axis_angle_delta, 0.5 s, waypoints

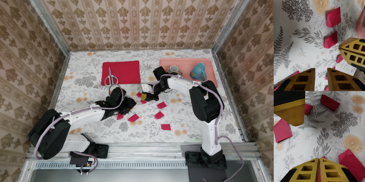R 313 34 48, -24 71 -66, 95 31 -1, 0. L 258 91 62, 42 -53 -74, 46 -57 67, 14. Camera -93 20 851, 49 6 -87, 8 -100 -2

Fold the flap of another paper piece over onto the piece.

right position: -6.1 2.0 0.0; rotation: -0.03 0.03 1.00 7.3
left position: -6.5 3.8 -0.6; rotation: 0.44 0.61 0.66 1.9; gripper: 1.5
